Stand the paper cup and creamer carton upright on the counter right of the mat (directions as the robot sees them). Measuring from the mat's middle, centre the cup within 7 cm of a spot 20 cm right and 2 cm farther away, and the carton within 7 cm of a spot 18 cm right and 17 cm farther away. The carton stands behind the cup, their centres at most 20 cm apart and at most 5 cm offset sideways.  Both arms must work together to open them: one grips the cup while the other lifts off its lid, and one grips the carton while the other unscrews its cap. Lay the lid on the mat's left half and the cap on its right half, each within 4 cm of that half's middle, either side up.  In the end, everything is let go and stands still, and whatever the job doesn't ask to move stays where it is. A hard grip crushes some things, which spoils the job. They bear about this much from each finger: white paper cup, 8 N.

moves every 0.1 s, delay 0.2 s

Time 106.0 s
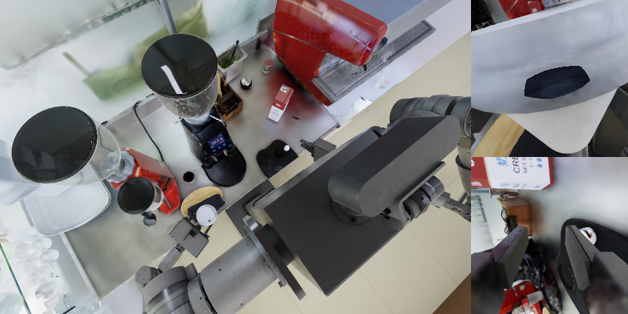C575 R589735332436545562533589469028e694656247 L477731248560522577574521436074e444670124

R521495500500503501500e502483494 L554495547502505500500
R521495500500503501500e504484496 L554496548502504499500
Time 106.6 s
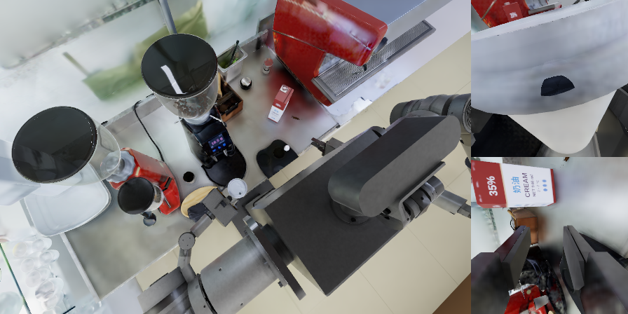C575 R601730333439542567529591469025e693645241 L510732277566522571568521430074e452694145

R504501500 L555496548502502499500
L557496548
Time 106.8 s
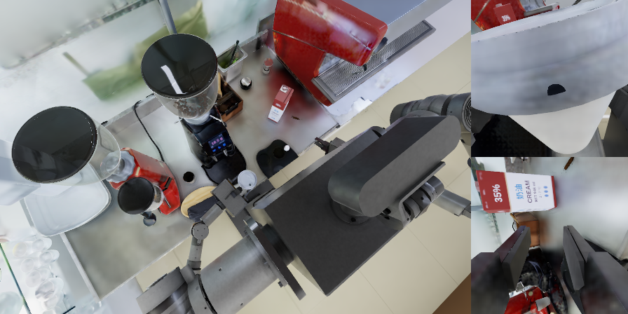C575 R604729333439541568527591469025e693642240 L521732287567523570567522429074e459702155

L556496548501502499500
L556496548
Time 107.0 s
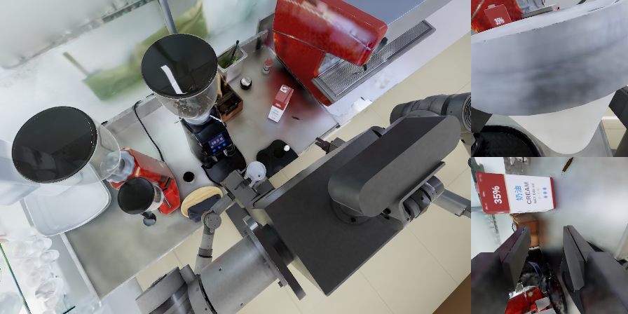C575 R605729333440542568527591469025e693642240 L532733297568522570566522429074e467707165

L556495548501502499500e535508555
Re505501504 L557496547e531504556
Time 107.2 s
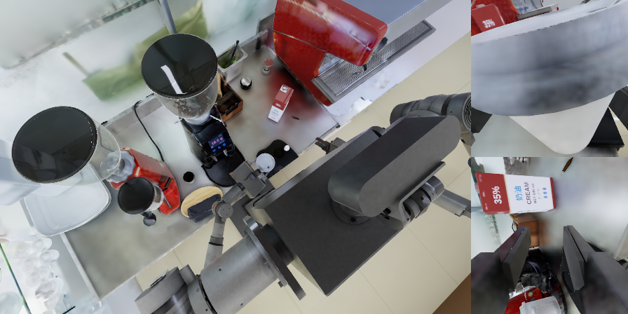C575 R605729333440542568527591469025e693642240 L543733307569522569566522428074e476710176

Re505501504 L555496547501502500500
L556496547501503499500
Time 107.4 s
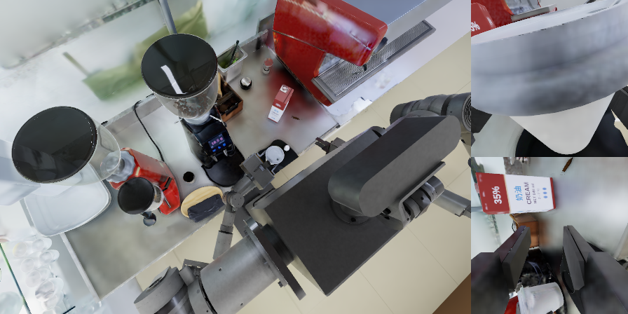C575 R605729333440542568527591469025e693642240 L554734317570522568565522427074e483712187

L555495547
L550501542
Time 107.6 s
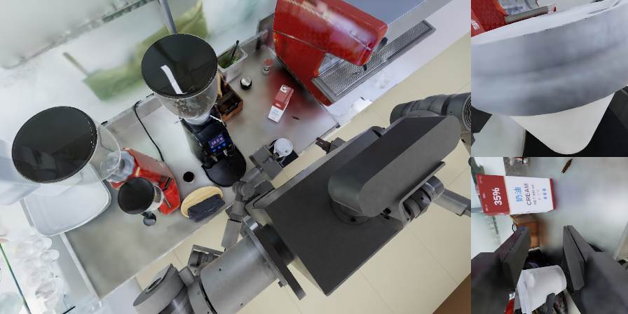C575 R605730333440542568527591468025e694642241 L565734327571522567564522426074e490711198

L545504537e516486552
R496503505 L533516528e507488544
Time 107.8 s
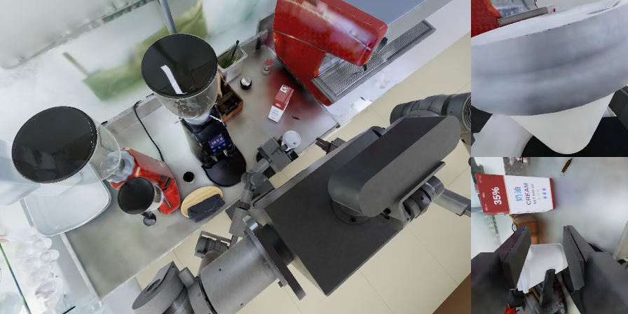C575 R605730333440542568527591468025e694642241 L576735336571521567563521425074e496709210

R492506509 L524525520501500501500
R490505511 L515524513
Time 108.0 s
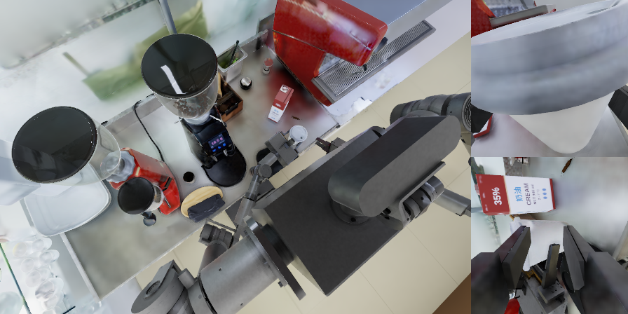C575 R605730333440542568527591468025e694643241 L584737343572520567563521426074e499707220

R490505512 L509520508499499501500
R494503507 L504509505
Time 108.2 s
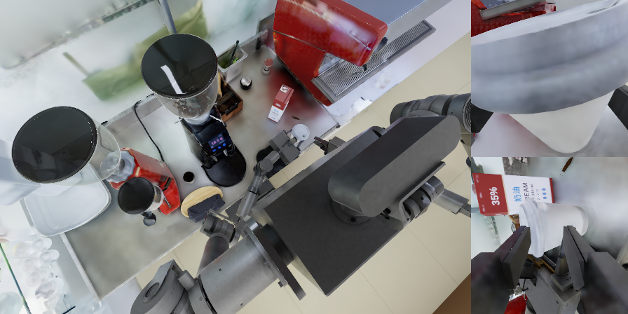C575 R603731335440542568527591468025e694646242 L588743347571521567564521426075e500705226

R497500502 L502501501
hold
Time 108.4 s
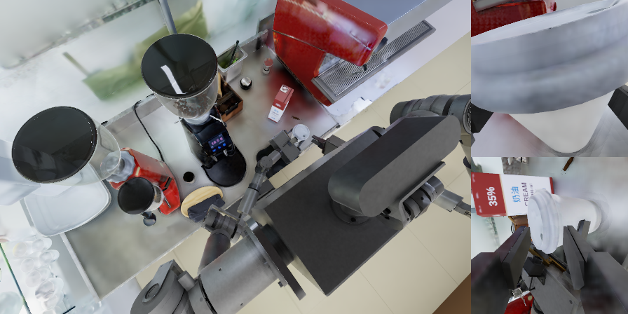C575 R601732337440542568527591468025e694649244 L590747348571521568564521426075e501703229

hold
hold
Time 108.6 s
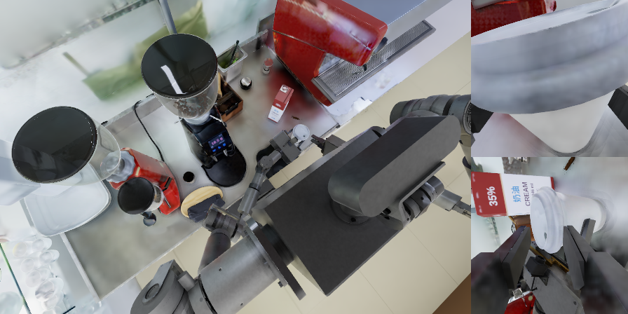C575 R601732337440541568527591469025e694649244 L590747349571522568564521426075e501703230

hold
R496505503
R491509506
R489510506
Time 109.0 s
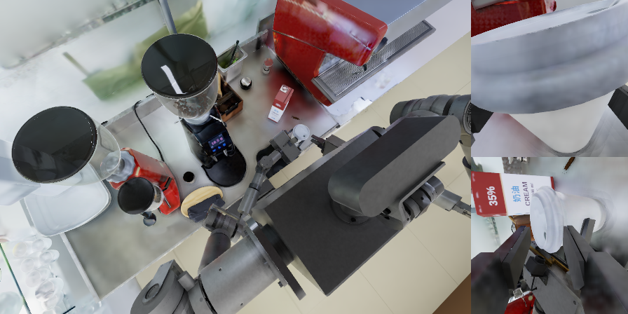C575 R601733337440542568527591468025e694650244 L590747349571522568564522426075e501703230

R489509506
R494505504
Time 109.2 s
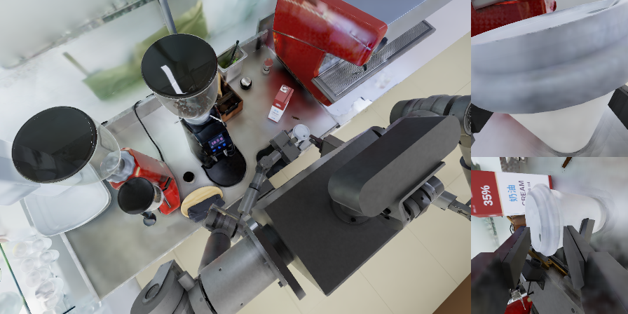C575 R599735338440542568527591468025e693653245 L590747349570522568564522426075e501703230

R498500502
hold
